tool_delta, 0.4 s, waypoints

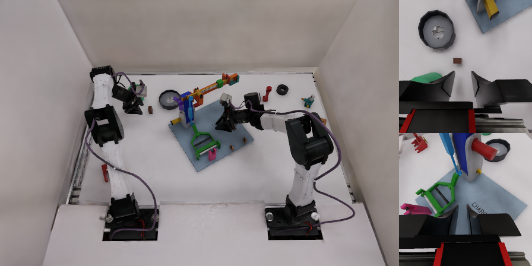R 70 880 550, -91 39 13, 20 13 97, 20. L -282 885 650, 71 70 5, 4 3 -100, 47. Camera 950, -1 87 50, 100 1 0

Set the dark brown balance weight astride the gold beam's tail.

R500500500500500500499 L497484519503498499501
